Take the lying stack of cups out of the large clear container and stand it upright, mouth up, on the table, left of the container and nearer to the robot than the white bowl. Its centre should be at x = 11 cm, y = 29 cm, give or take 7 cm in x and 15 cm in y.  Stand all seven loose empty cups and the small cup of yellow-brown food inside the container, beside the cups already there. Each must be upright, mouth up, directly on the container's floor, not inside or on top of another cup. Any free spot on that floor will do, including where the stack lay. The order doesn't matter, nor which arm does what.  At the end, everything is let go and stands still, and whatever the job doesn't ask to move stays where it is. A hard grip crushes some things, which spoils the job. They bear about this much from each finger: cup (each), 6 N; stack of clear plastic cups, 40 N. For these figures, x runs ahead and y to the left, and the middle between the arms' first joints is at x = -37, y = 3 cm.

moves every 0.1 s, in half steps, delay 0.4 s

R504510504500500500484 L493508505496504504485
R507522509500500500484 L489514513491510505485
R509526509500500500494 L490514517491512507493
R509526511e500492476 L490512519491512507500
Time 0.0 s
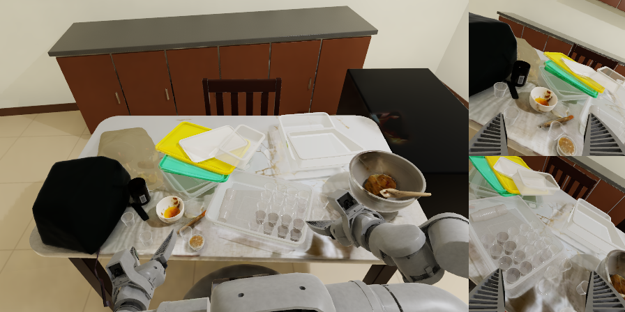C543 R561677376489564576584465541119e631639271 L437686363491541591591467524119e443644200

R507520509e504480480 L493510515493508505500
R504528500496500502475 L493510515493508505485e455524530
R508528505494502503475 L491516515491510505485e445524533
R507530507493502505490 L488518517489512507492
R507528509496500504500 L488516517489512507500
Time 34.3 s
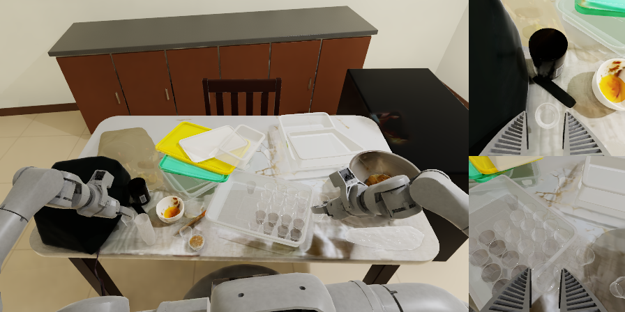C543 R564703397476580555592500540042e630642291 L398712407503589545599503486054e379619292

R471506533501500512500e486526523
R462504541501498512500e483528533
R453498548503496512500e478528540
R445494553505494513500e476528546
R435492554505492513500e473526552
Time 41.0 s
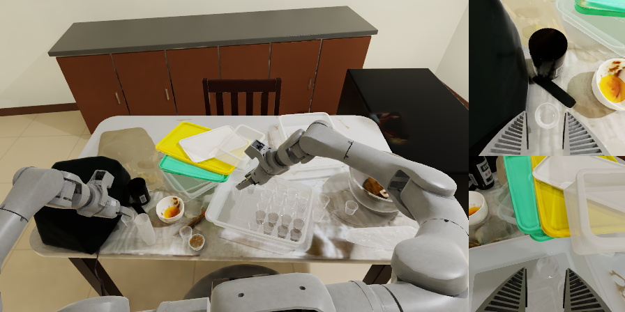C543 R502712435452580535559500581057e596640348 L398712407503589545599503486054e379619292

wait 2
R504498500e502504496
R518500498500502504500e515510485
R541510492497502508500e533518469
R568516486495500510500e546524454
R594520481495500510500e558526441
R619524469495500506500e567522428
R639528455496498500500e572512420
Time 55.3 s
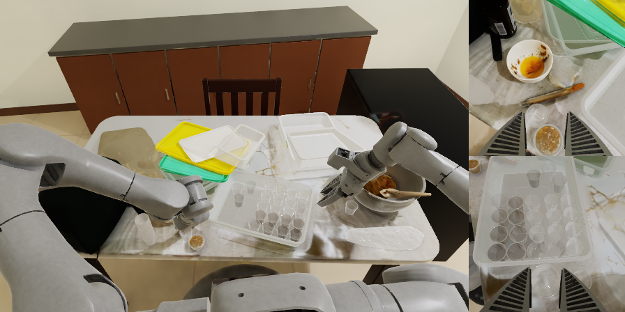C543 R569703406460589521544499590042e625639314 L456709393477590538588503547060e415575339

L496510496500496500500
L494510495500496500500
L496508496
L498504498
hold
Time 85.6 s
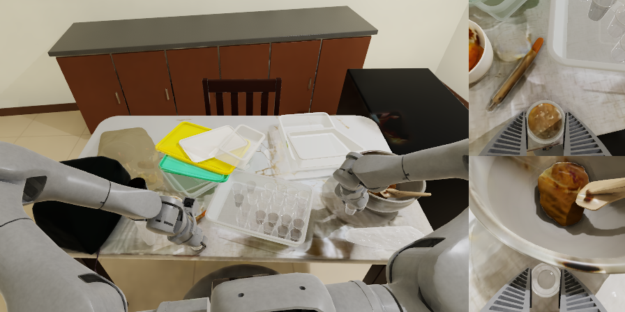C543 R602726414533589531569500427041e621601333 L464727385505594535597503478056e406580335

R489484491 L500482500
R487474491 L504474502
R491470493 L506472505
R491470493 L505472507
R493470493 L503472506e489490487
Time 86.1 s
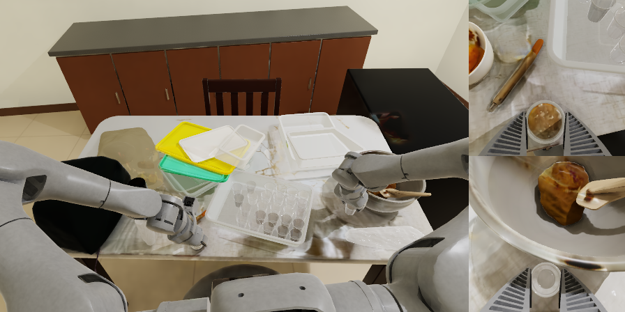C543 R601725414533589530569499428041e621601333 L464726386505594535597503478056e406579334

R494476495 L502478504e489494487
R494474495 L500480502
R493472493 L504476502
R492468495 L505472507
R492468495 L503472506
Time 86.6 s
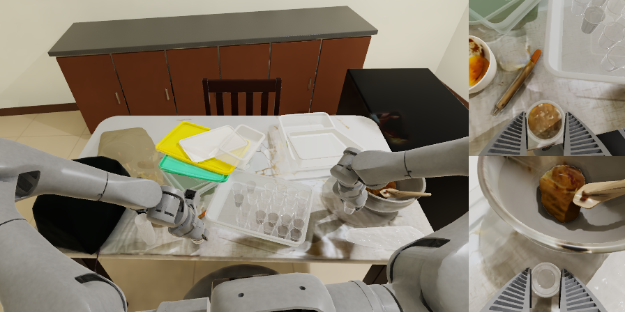C543 R599719411533590530569499428041e622599331 L466719387505594535597503477056e406575332

R494476497 L502478504
R494476495e498478496 L504478504
R493474493e498474496 L504476504
R488464499 L503472506
R490466495 L503472506
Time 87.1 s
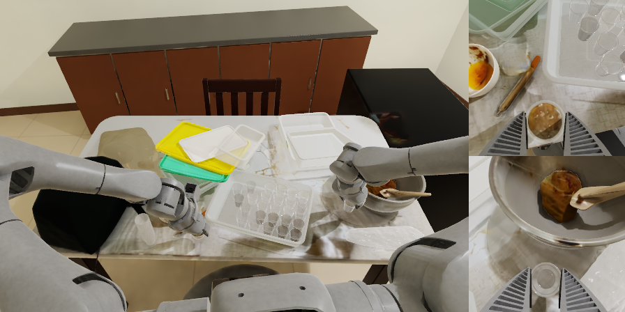C543 R596713409533590530569499427041e623596330 L467714388505594535597503478056e405572330

R492476495 L503478506
R498488500 L500490504
R500494500 L498496502
hold
hold
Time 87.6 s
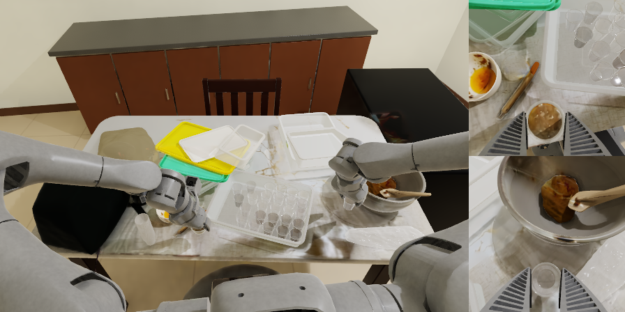C543 R594708407533589530569499428041e623592329 L468708389505594534597503478056e406569328

hold
L503488508500494500500
L511476515500488500500
L527480535502484500500
L540488550502480500500
L545500550500478500500
L546506548500478500500
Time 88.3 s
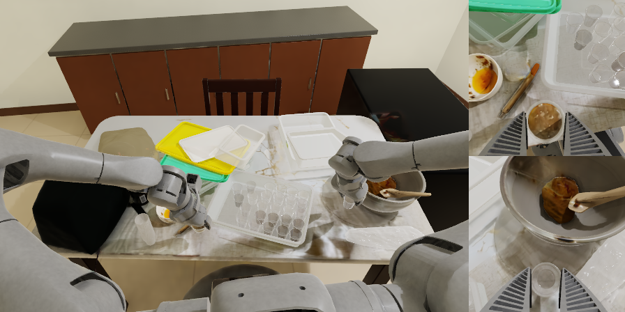C543 R594706407533589531569499428041e623592328 L469705390504594534598503480056e407568329

L544508548500478502500
L544508548500478502500e567514540
L544520548502480500500
L542528546502480500500
L529548531500478500500
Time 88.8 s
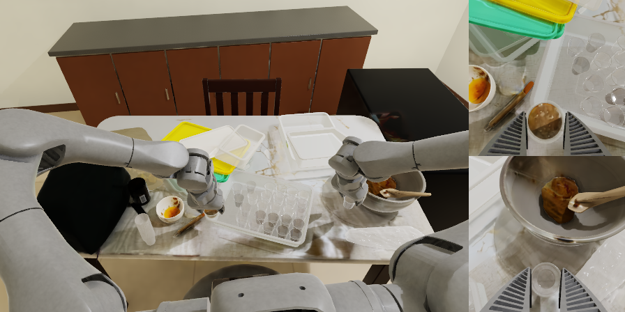C543 R594706407533589531569499427041e623592328 L479702402498594535600502499056e419568337

L520562520500480500500
L509572507500488500500
L504572500e508562523
L500558500e499554516
L498548498
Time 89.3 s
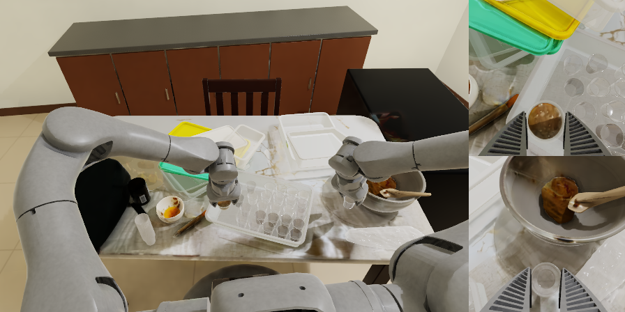C543 R594706407533589531569499427041e623592328 L487709413492593535599502517056e432575346

L498532502
L500524502
L500514504
L500510504
L499506506500500500507
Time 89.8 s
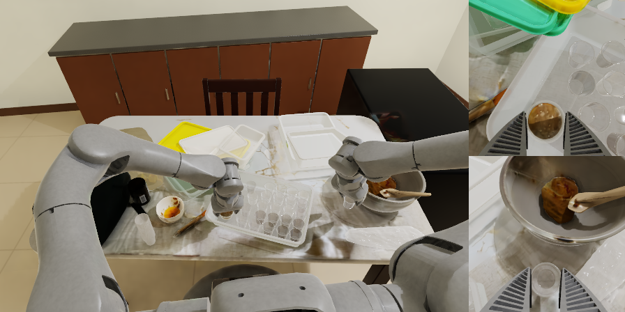C543 R594706407533589531569499427041e623592328 L488722413490594534598503520056e435586350

L499504506500500500507
L500484502500500500505
L502464498
L500442500
L498432502
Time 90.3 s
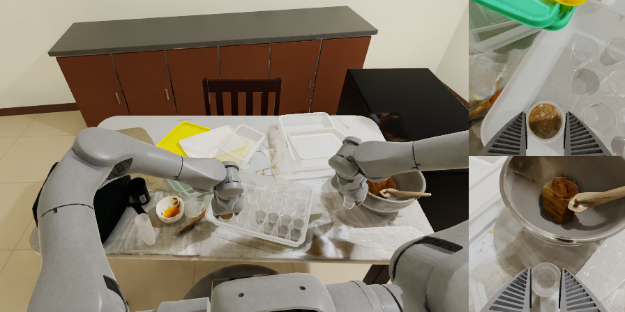C543 R594706407533589531569499427041e623592328 L488725413490594534598503521058e436588351

L488430503
L478432504
L459444504502500500509
L445454505502500500509
L433468506500500500505
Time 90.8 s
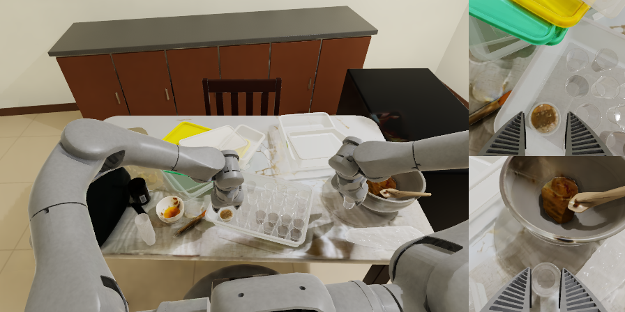C543 R594706407533589531569499427041e623592328 L488714413490594533598503521061e433581348

L433474510
L431480508
L431482508
L429482507
L429480507
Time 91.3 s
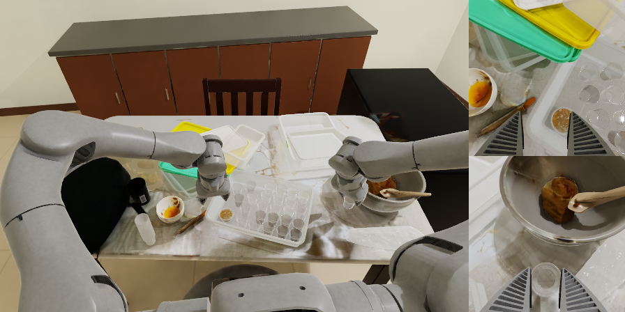C543 R594706407533589531569499427041e623592328 L476703414490594533598503521069e424573342

L459486504
L465488505
L459490504
L455488506
L473492506e499484488
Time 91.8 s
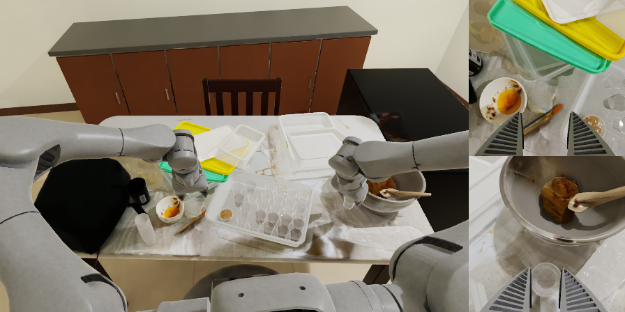C543 R594706407533589531569499427041e623592328 L460699415490594533598503521069e413570335

L478494504e503484492
L479490506
L480492504
L480494504
L484496504
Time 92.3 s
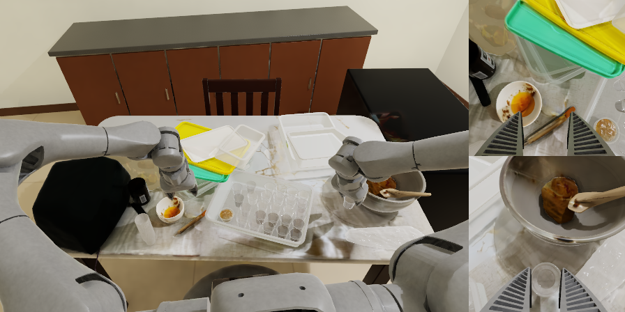C543 R594706407533589531569499427041e623592328 L452697415490594533598503521069e409569331

L486496505
L486498503
L486498503e504490496
L486498503e506488497
L493494505
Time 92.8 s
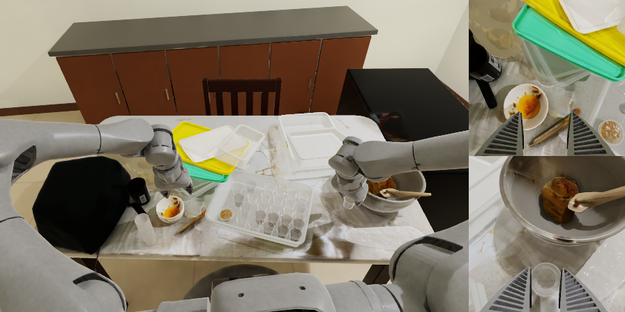C543 R594706407533589530569499427041e623592328 L448696415491594533598503521069e408567330

L498498502
hold
hold
hold
hold
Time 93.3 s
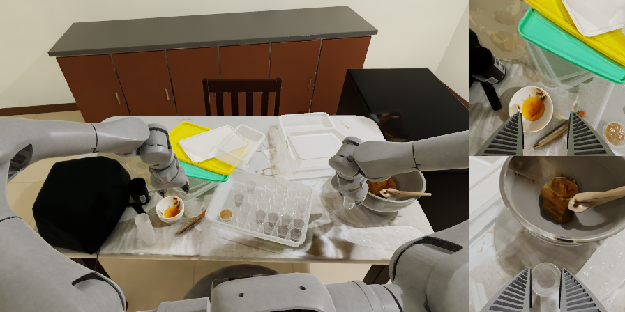C543 R594706407533589530569499427041e623592328 L445695416490594534598503521069e409566329

R495500508502496500500e500502500
R479496526504488500500e495502506
R453490552506476501500e490502517
R424484577508464499500e481504530
R400486585510452499500e474508540
R376490585510444499500e470512543
R352490579508438497500e463518551
R333496563507432495500e457524554
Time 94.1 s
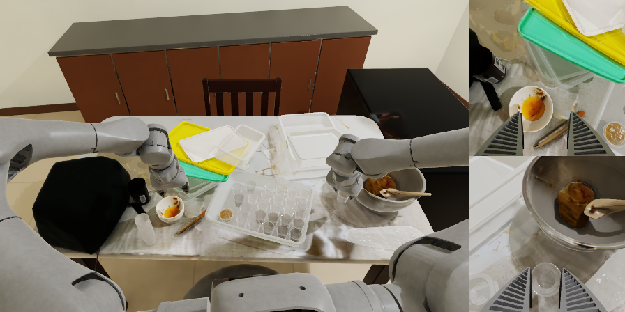C543 R588704414529588537576502436041e622592331 L445695416490594534598503521069e409566329

R321506542505428494500e453532556
R318512517501428494500e449538553
R322520495499430494500e445544551
R333528476497434494500e443550549
R351532462495438491500e442554543
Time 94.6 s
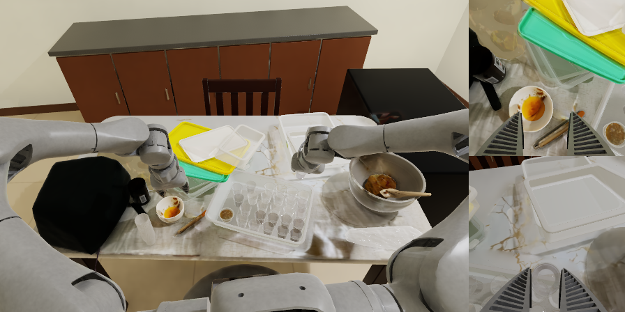C543 R551698436505583556599505484041e613596342 L445695416490594534598503521069e409566329

R370536452493444491500e440556537
R393542444491450491500e443558531
R413542442491456491500e446558523
R435542444489464491500e450556517
R453540447489470493500e455552514
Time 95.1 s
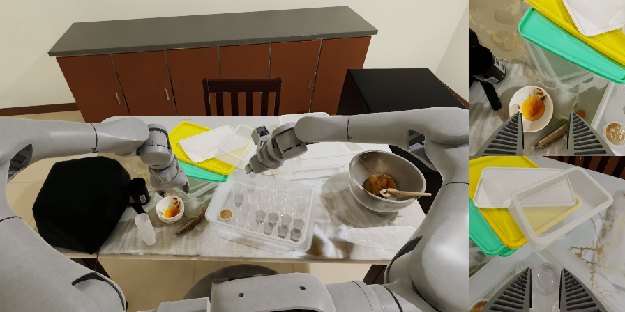C543 R512697437478582553593500538041e601604353 L445695416490594534598503521069e409566329

R466536453489476493500e461546508
R478532460491482493500e467538505
R485526470492488495500e476530504
R492518479494494497500e486520501
R497512490e494510499
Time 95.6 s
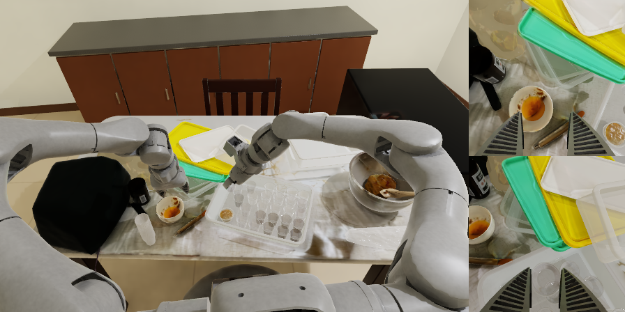C543 R490703425467587537572498570041e588617359 L445695416490594534598503521069e409566329

R498506496
hold
hold
R500504498
R498504498
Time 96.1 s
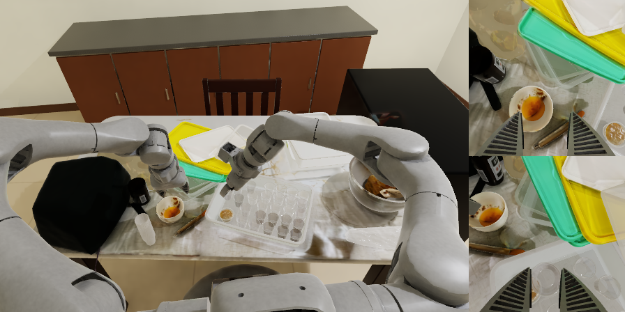C543 R488707420467589531567499575041e583622360 L445695416490594534598503521069e409566329

hold
hold
hold
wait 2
R493502511
R488504521
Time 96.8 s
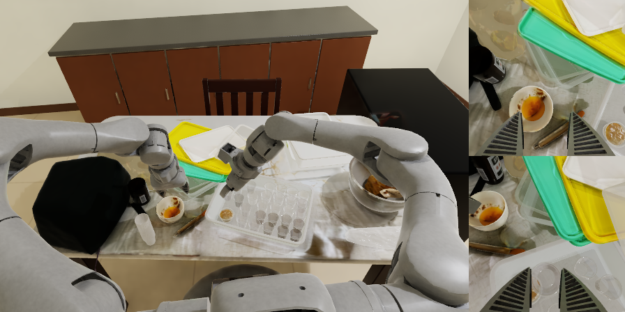C543 R488707420467589530566499575041e583623360 L445695416490594534598503521069e409566329

R484504523
R489502515
R495514506
R502524502
R502534498
R500534498
R500524496
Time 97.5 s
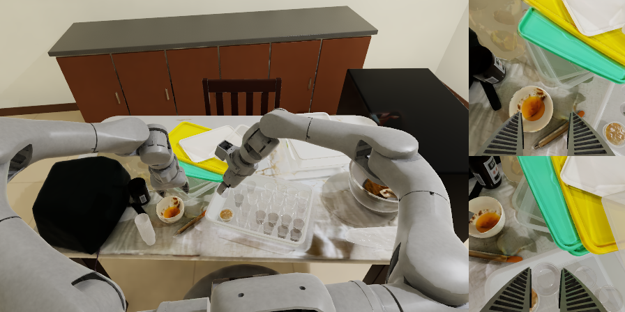C543 R485708424467589530566499575041e579623361 L445695416490594534598503521069e409566329

R502524498
R502530498
R502536498
R500536498
R500530498
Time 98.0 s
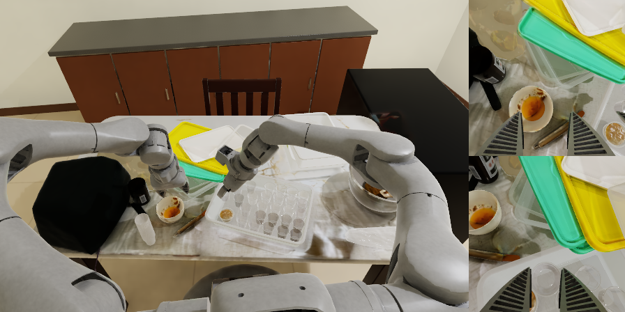C543 R485714424467589530566499575041e578626360 L445695416490594534598503521069e409566329

R500530496
R500530498
R500526498
R500518498
R502510498500500500507
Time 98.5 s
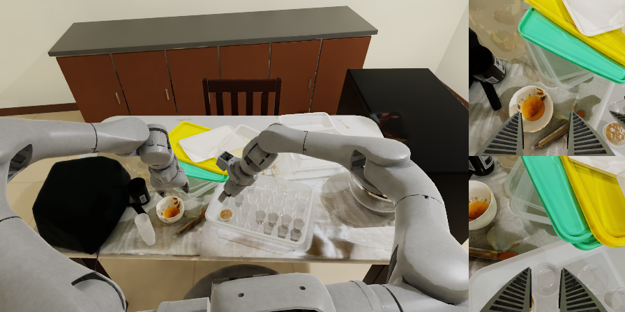C543 R485721425467589530566499575041e578629359 L445695416490594534598503521069e409566329

R502506498500500500507
R502492498
R502480498
R502476500
R502468504
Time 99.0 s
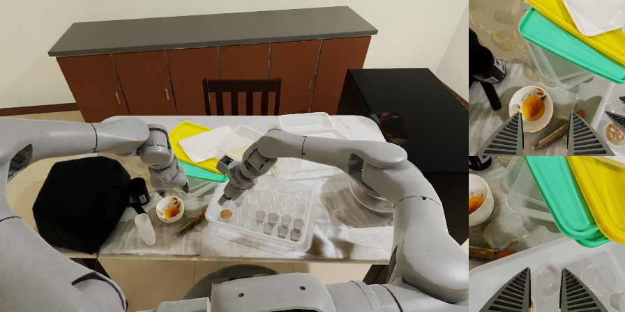C543 R485724424467589530566499575045e578631359 L445695416490594534598503521069e409566329

R502466502
R500464504
R500464504
R502462504
R502472504
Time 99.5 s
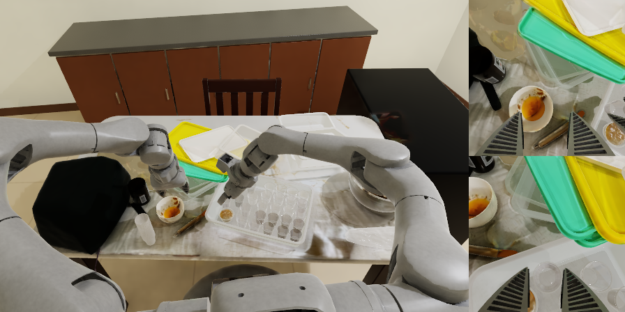C543 R485721424467589530566500575047e578629359 L445695416490594534598503521069e409566329

R501472506500500500523
R500468504500500500523
R498462504502500500512
R500464504
R500464502
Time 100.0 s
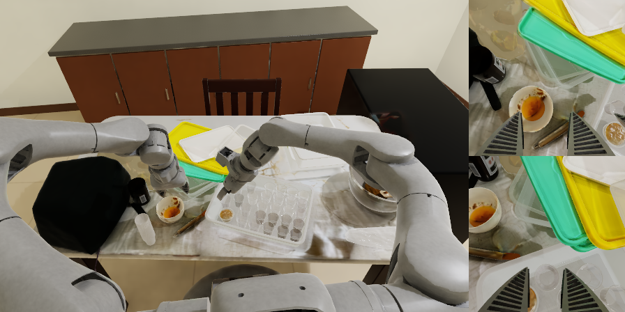C543 R486714424467590530566500575052e579626360 L445695416490594534598503521069e409566329

R502472504
R500484504
R500492502
R500494502
R500494502
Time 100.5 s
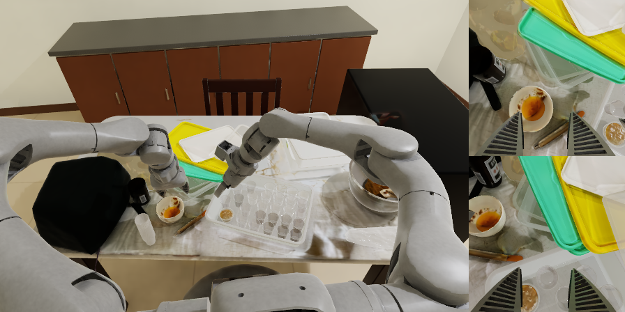C543 R485708424467590530566499575069e579623361 L445695416490594534598503521069e409566329

R500494502
R500494502
hold
hold
hold
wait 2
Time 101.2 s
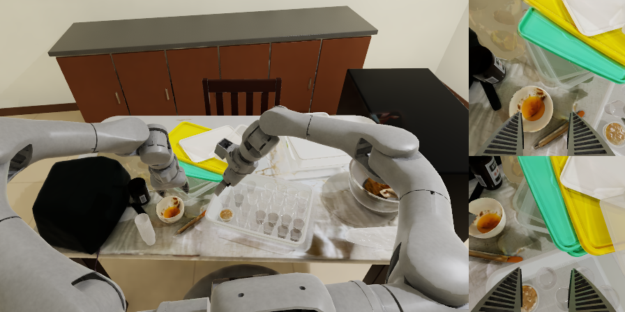C543 R485706424467589530566499575069e579622361 L445695416490594534598503521069e409566329

hold
hold
hold
hold
hold
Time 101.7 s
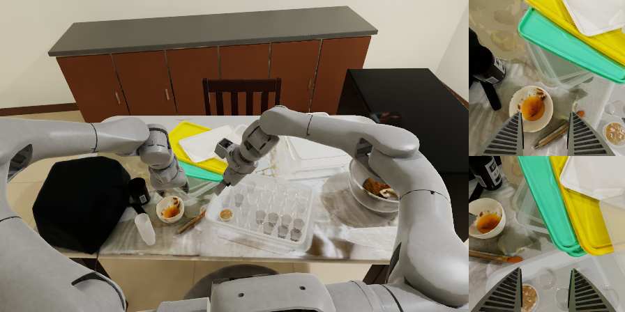C543 R485706424467589530566499575069e579622361 L445695416490594534598503521069e409566329

hold
hold
hold
hold
hold
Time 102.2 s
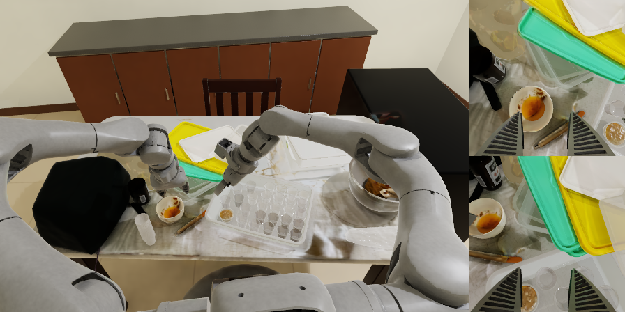C543 R485706424467589530566499575069e579622361 L445695416490594534598503521069e409566329

done
